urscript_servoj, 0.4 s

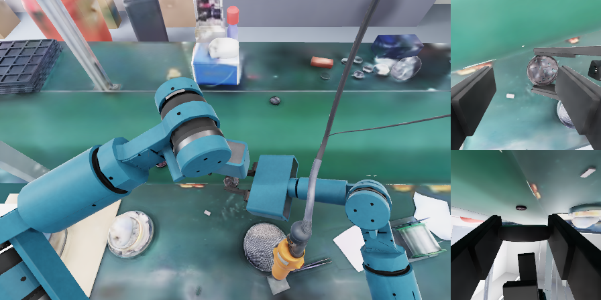R joints 127 -108 79 77 40 -76 -54, 543 -37 89, 29 83 -48, -95 29 -8, 39. L joints -142 -112 149 -64 -31 97 -51, 549 -9 133, 14 -13 -98, -26 -96 9, 52. Camera 324 -31 617, 51 2 -86, 1 -100 -2
servoj([2.2197, -1.8817, 1.3844, 1.3367, 0.6916, -1.3324, -0.9494]) # right
rq_move(116) # right
servoj([-2.4747, -1.9633, 2.6031, -1.1098, -0.5439, 1.6888, -0.8924]) # left
rq_move(70) # left

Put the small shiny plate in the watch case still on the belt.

servoj([2.0412, -1.7484, 1.4304, 1.6257, 0.7134, -1.3092, -0.8022]) # right
rq_move(155) # right
servoj([-2.4103, -1.9225, 2.6667, -1.1670, -0.5697, 1.7386, -0.8284]) # left
rq_move(124) # left
